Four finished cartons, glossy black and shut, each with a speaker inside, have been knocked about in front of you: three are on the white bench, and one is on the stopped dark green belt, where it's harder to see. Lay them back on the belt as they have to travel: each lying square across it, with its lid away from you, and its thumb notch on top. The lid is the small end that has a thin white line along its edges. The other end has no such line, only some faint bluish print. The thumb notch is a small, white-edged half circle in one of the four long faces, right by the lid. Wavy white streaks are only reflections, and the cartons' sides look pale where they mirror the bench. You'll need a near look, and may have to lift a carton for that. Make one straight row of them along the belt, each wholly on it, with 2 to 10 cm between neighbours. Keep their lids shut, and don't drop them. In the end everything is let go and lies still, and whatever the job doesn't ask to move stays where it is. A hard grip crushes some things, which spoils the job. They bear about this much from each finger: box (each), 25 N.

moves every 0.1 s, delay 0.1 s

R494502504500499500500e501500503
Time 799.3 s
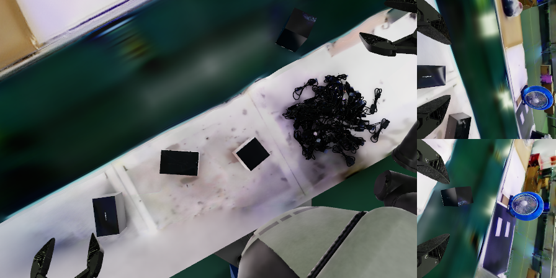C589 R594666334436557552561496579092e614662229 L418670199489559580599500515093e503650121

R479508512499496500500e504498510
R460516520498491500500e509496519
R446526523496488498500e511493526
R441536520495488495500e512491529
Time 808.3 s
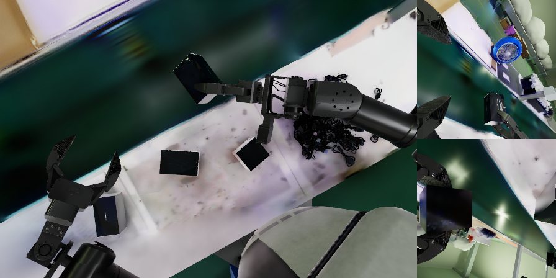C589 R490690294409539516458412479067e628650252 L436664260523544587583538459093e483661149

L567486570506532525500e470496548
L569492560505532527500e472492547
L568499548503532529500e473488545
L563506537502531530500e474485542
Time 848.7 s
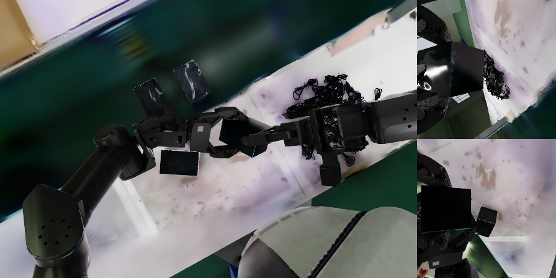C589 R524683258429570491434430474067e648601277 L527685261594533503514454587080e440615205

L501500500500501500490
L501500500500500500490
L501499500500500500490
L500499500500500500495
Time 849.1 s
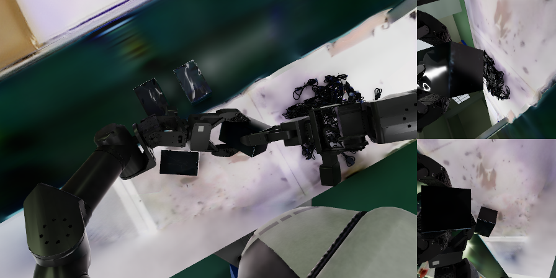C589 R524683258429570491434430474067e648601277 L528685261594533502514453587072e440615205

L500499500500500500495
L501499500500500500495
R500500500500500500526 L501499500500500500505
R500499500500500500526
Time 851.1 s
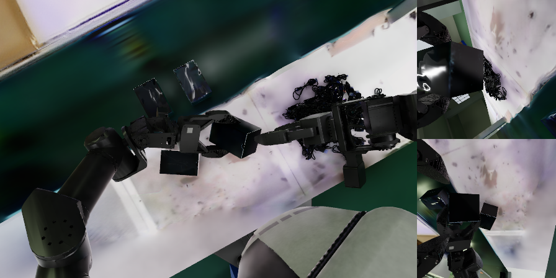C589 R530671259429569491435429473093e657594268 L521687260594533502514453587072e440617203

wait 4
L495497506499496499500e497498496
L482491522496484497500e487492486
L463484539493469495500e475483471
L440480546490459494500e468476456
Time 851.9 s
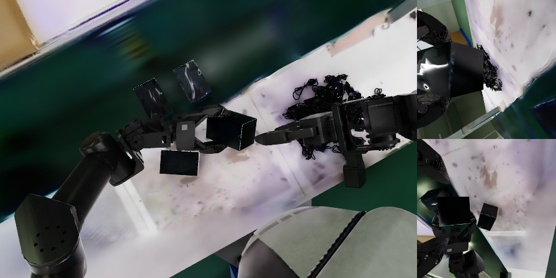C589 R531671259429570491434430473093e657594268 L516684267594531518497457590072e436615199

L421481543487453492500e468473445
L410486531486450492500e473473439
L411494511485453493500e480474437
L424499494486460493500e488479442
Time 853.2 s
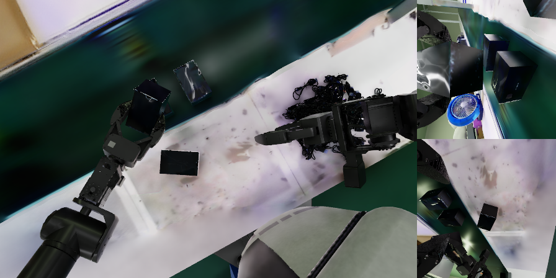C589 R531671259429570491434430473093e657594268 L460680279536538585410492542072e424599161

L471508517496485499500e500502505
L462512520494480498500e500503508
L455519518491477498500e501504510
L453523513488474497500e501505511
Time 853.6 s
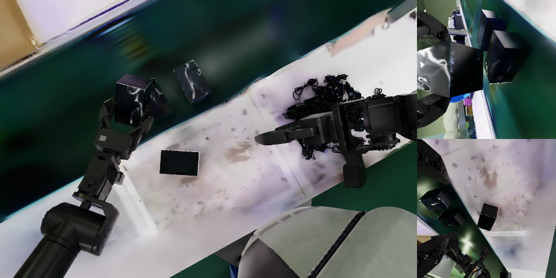C589 R531671259429570491434430473093e657594268 L446685285516545588402497519072e424600163

L455527506486473497500e501506512
L463530497485475496500e502507513
L472531488483476496500e502507512
L482531481482479496500e502507512
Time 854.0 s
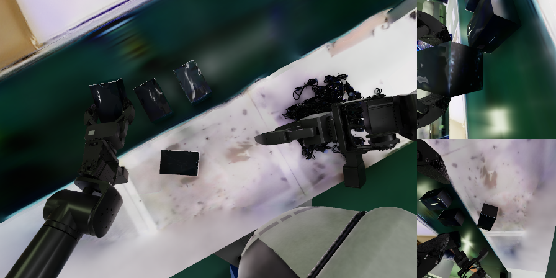C589 R531671259429570491434430473093e657594268 L428698283485564575402503479072e424603168

L494526479483483495500e502507511
L501522477484486495500e502506509
L506516480486489495500e502506508
L507511485490493496500e502505506
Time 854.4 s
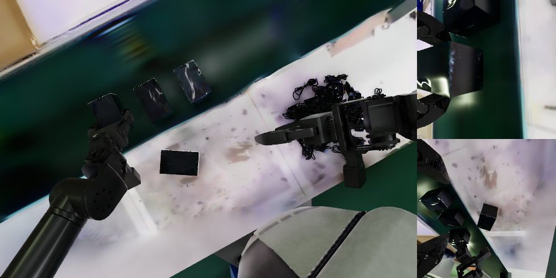C589 R531671259429570491434430473093e657594268 L425709273475582551411501454072e425605172

L505505492495497498500e501503504
L502502497e501501502
hold
hold
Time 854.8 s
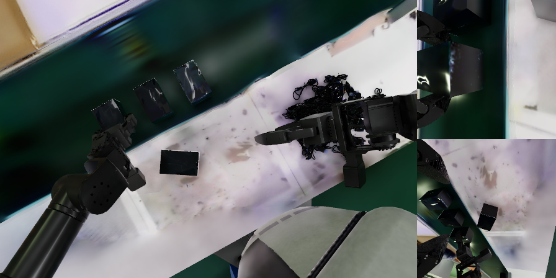C589 R531671259429570491434430473093e657594268 L427711270475586544413501450072e425606173

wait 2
L500506500
L499512500499500501500
L499516500
L500514500
L500510499
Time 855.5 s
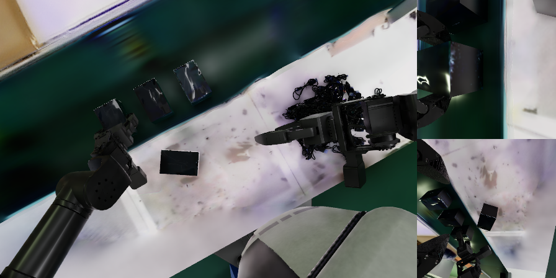C589 R531671259429570491434430473093e657594268 L427715270475586543413499450072e426608175

L500508499
L500505499500500500521
L500503499500500500521
L500496500500500500517
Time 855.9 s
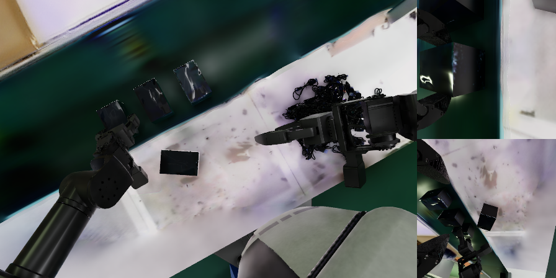C589 R531671259429570491434430473093e657594268 L427717270474586543413499450080e426609175

L500490499500500500508
L500486499
L500485499
L500489499
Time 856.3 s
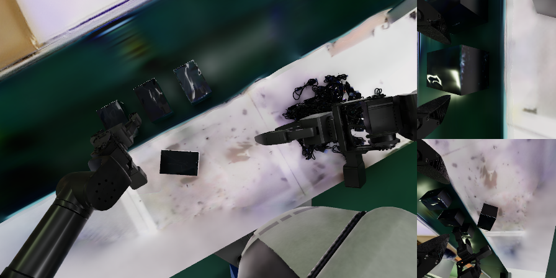C589 R531671259429570491434430473093e657594268 L427713270474586543413499450092e426607174

L499489500
L500487498
L500485499
L500485499
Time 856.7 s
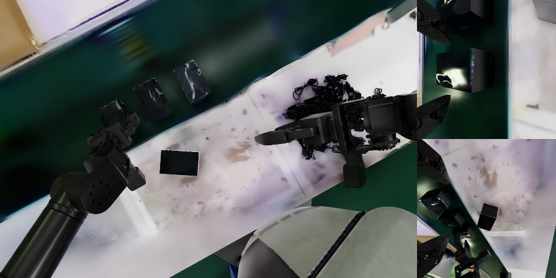C589 R531671259429570491434430473093e657594268 L427708270474586543413499450092e425605173

L499489499
L500489500
L500487499
L500485499
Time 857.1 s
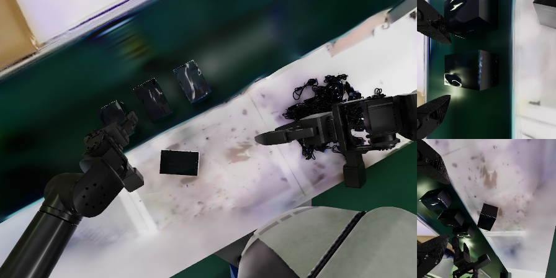C589 R531671259429570491434430473093e657594268 L427703270474586543413499450092e424603171

L500485499
L500490499
L500496499
hold
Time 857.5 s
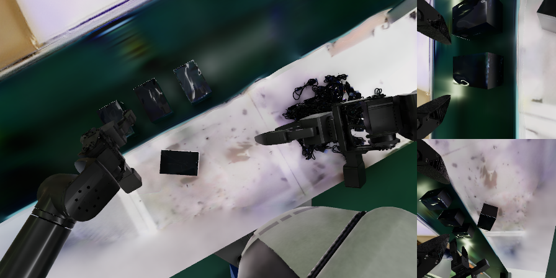C589 R531671259429570491434430473093e657594268 L427698270474586544413500450092e424601170

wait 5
L502500500500499499500e500500500
L509499501500497496500e500500501
L518497503501494492500e500500501
L527495504502491488500e500500501
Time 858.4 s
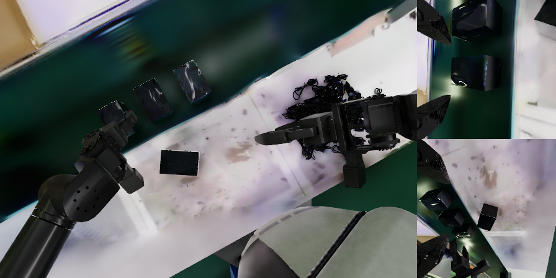C589 R531671259429570491434430473093e657594268 L430698270477587543415503447092e424601170

L533494503502488485500e500501501
L537495499500486484500e500501501
L538497495498484482500e500501501
L540498490496482481500e500501502
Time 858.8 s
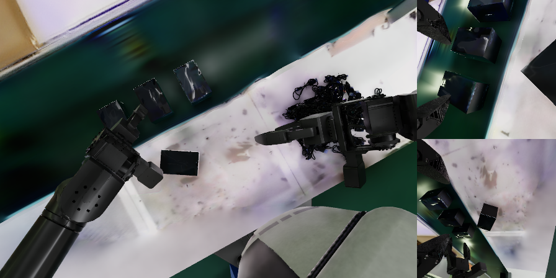C589 R531671259429570491434430473093e657594268 L445696269491591539434524429092e424601170

L538500484493481482500e500501501
L539502478490481482500e500501502
L538504473488481483500e500501502
L536504468486483485500e500501501
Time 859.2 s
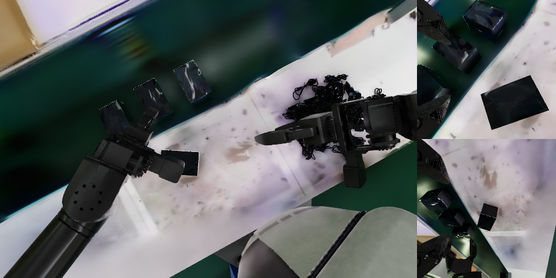C589 R531671259429570491434430473093e657594268 L459696262505596528462528412092e424601170

L535505463485485487500e500502501
L531504463485486489500e500501501
L528502464485489490500e500501501
L523501469487492493500e500501501
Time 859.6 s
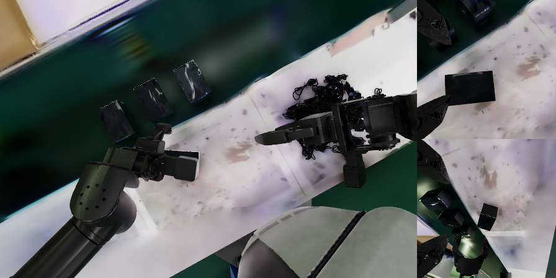C589 R531671259429570491434430473093e657594268 L472698247519598509488512401092e424602170

L517500477491494495500e500501501
L511500486495497497500e500500501
L503501495e500500501
hold
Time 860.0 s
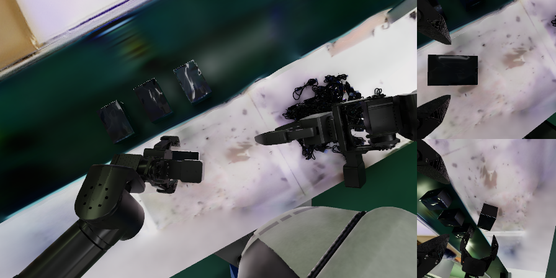C589 R531671259429570491434430473093e657594268 L479698238526597499496500400092e424602171

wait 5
L500506501
L501512501
L501515499
L501514499
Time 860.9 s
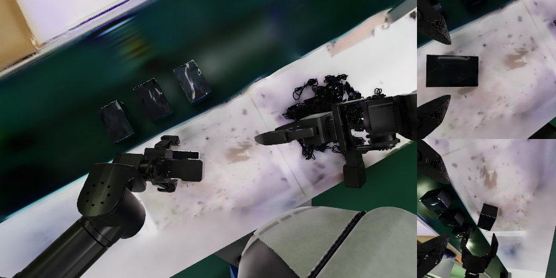C589 R531671259429570491434430473093e657594268 L479701239525597500496501400092e424603172

L501514499
L501515499
L501516499499499500500
L500514499
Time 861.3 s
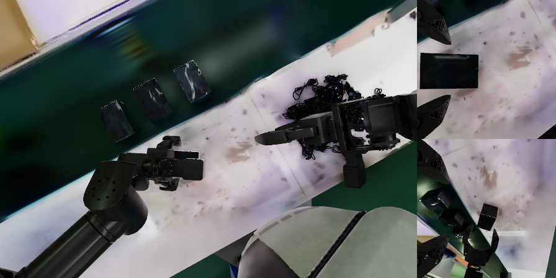C589 R531671259429570491434430473093e657594268 L479707239525597500496501400092e425605173

L500514499
L501515499
L501515498
L500514498
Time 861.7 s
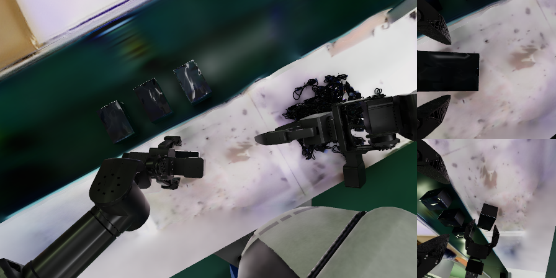C589 R531671259429570491434430473093e657594268 L479712239525597500497500400092e426607175

L500509499
L500508499500500500494
L501509500500501500494
L500510499500501500487
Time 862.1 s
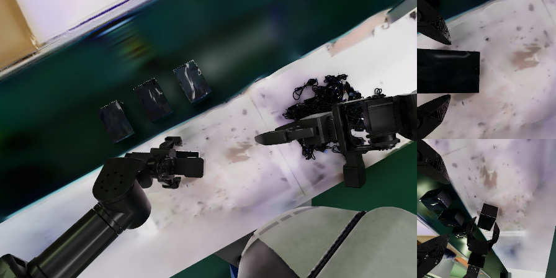C589 R531671259429570491434430473093e657594268 L479716239525597500497500400091e426609176

L500507499500500500487
L500504499499500500487
L501502500500500500487
L500501499500500500487
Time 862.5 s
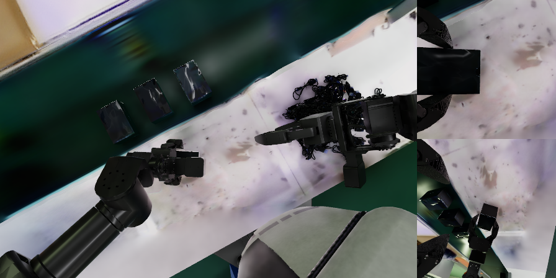C589 R531671259429570491434430473093e657594268 L479718239525597499497500400076e427610176

L500501499500500500487
L500501499500500500487
L500495499500500500494
L500489499500500500494
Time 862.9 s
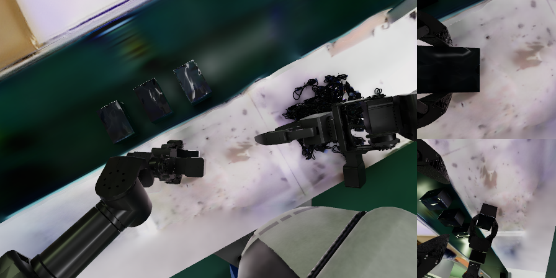C589 R531671259429570491434430473093e657594268 L479718239525597499497500400072e427610176

L500484501500500500494
L500483503501500500504
L500485503
L500491502
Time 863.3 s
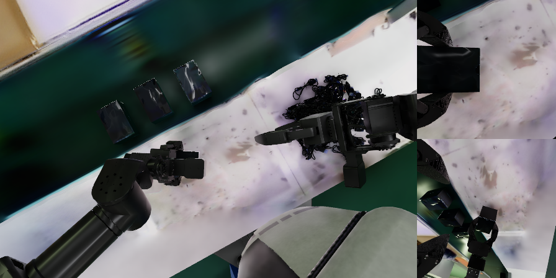C589 R531671259429570491434430473093e657594268 L479713238525597499497500400072e426608175

L500496502
L500498501
L500498501
hold
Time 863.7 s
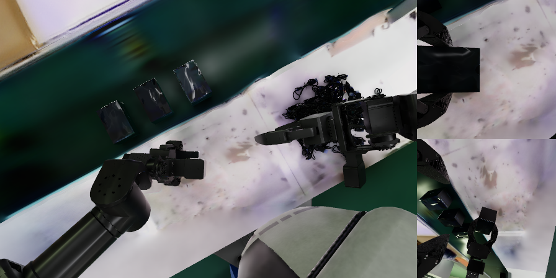C589 R531671259429570491434430473093e657594268 L479712239525597499497500400072e426607174

hold
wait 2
L495497502501497500500e499497497
L482490508503489498500e496490486
L464481515507480497500e493481471
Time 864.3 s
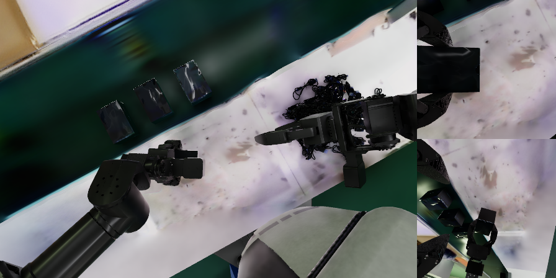C589 R531671259429570491434430473093e657594268 L478710240526596502501501400072e425606172

L447471522512471496500e493476457
L436462524515465496500e497475447
L429456521517462496500e502478443
L429453517518463495500e507483443
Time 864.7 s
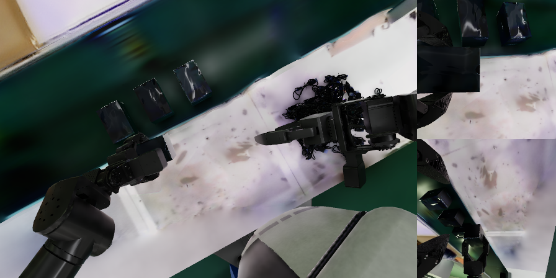C589 R531671259429570491434430473093e657594268 L456698248525592531544517412072e424597156

L435456510516466496500e511490449
L449464505513473497500e511495461
L470477501508484498500e508497476
L488491500503494499500e504499490
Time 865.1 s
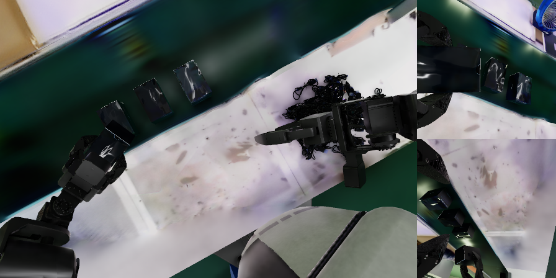C589 R531671259429570491434430473093e657594268 L433682251510581557578529444072e428593138

L498498500
hold
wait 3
L498501501e500500501
L494503503500497499500e499500504
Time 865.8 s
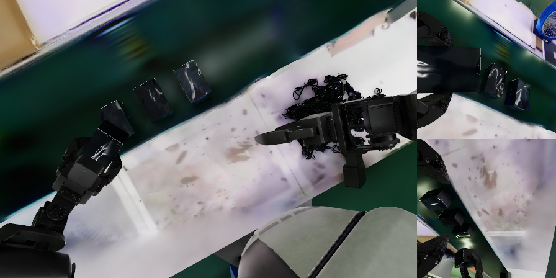C589 R531671259429570491434430473093e657594268 L431680251509580559580530447072e429593136

L488508504499492497500e497501508
L482512505498489496500e496501512
L476514506497486496500e495502516
L472516507497484495500e494502519
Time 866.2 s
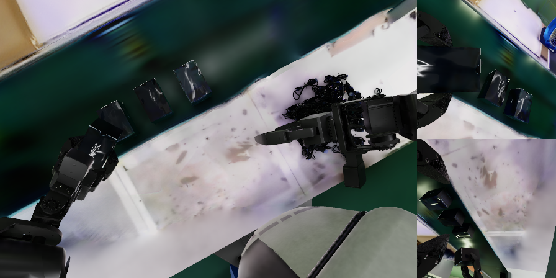C589 R531671259429570491434430473093e657594268 L426683253506581559587525458072e427593139

L470518507496482495500e494502521
L468520505495479495500e494503524
L469520504494479495500e495503525
L469520502494479495500e496503526
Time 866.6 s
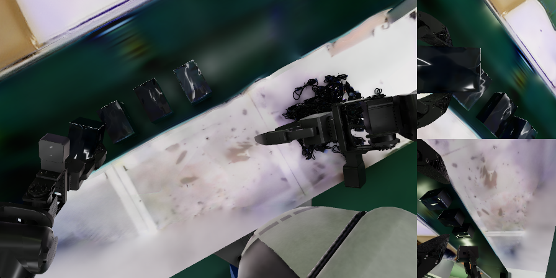C589 R531671259429570491434430473093e657594268 L414691255497584554597515483072e425594148

L471519501493478495500e496503527
L475519498492478495500e497503528
L480517498492479495500e498504527
L484516497492481495500e499504526
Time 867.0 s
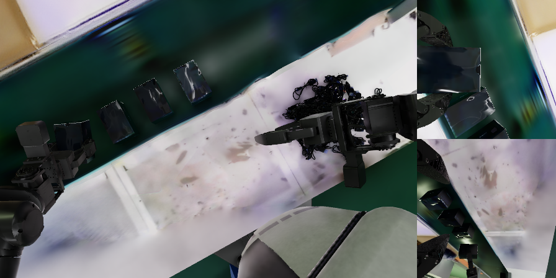C589 R531671259429570491434430473093e657594268 L403698254488590543599506515072e423595158

L488513498493483495500e500503525
L492510498493484496500e501503523
L495508497493486496500e502503521
L499506499494489496500e502503518
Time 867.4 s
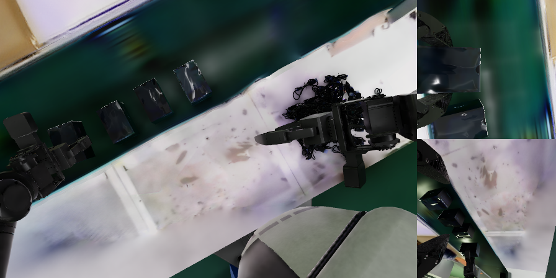C589 R531671259429570491434430473093e657594268 L399703253486594530592501539072e423597168

L499504500495491497500e502503515
L500503501497493498500e502502511
L500502501498496499500e501501506
Le500500503
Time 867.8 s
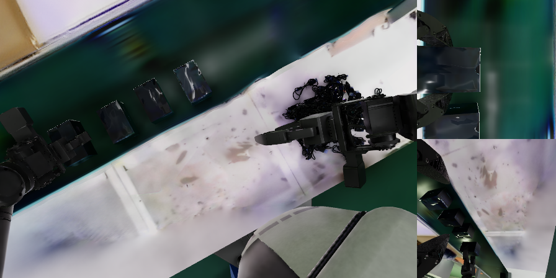C589 R531671259429570491434430473093e657594268 L399704253487596523587500550072e424597173

hold
hold
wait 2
L501506500
L501512499
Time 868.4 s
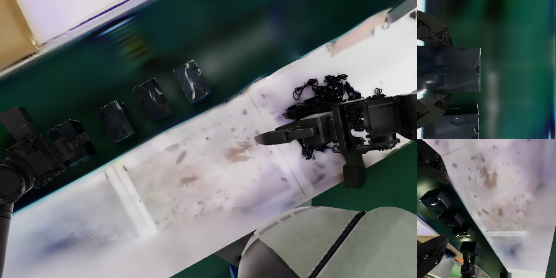C589 R531671259429570491434430473093e657594268 L399705253487597522587500550072e424598174

L501516498
L500516498
L500516499
L501516499
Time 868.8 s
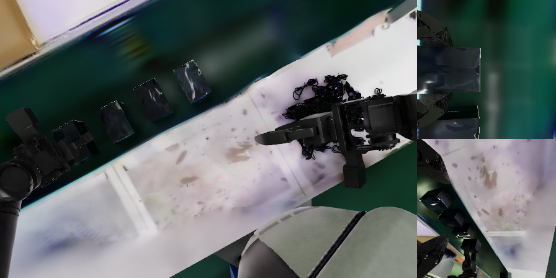C589 R531671259429570491434430473093e657594268 L399710253487597522587500550072e424600175

L501516498
L501516498
L500513498
L500509499
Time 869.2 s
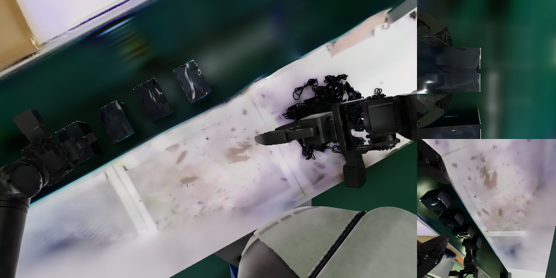C589 R531671259429570491434430473093e657594268 L399716252487597522587500550072e425602177

L500505500500500500521
L500503499500500500521
L500497499500500500518
L500490498500500500508
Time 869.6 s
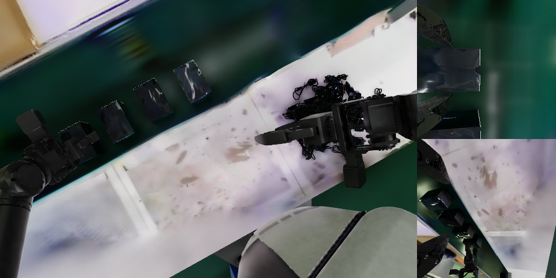C589 R531671259429570491434430473093e657594268 L399717253487597522586500550091e425602177

L500486499
L500485500
L501489499
L501489499
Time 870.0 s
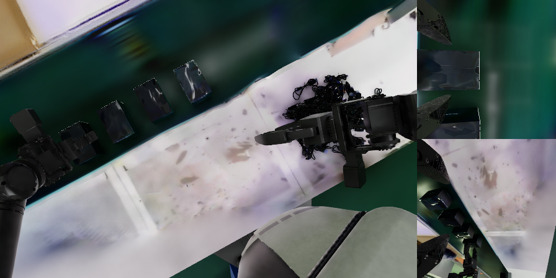C589 R531671259429570491434430473093e657594268 L399712253487597522586500550092e424601176

L501487499
L500485500
L500485500
L500489499
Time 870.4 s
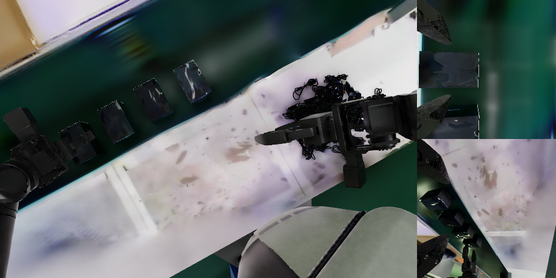C589 R531671259429570491434430473093e657594268 L399707252487597522586500550092e424598174

L502490497
L504489493
L504488492
L504490493
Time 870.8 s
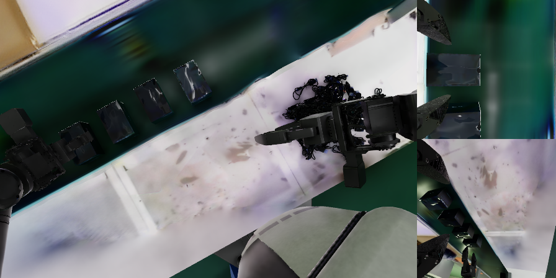C589 R531671259429570491434430473093e657594268 L400702251487597522586500550092e423596171

L504490493
L504489493
L504487493
L504489494
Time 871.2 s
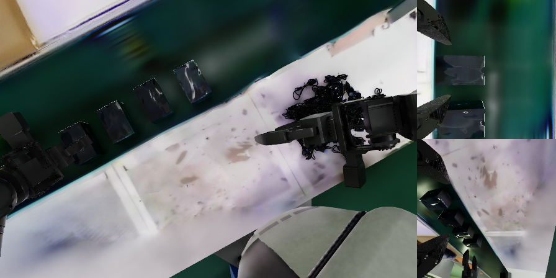C589 R531671259429570491434430473093e657594268 L402698249487597522586500550092e423595167

L504490493
L504489492
L504488492
L504489494
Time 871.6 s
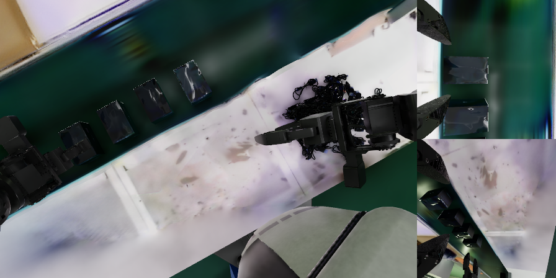C589 R531671259429570491434430473093e657594268 L403693246487597522586500550092e423593163

L502495497
hold
hold
hold
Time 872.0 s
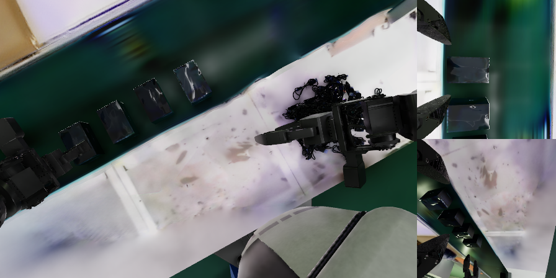C589 R531671259429570491434430473093e657594268 L404691245487597522586500550092e423593161

hold
hold
hold
hold
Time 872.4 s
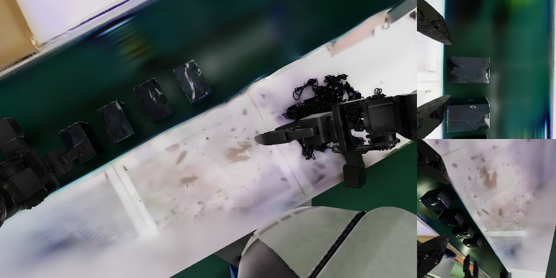C589 R531671259429570491434430473093e657594268 L404691245487597522586500550092e423593161

hold
hold
hold
hold
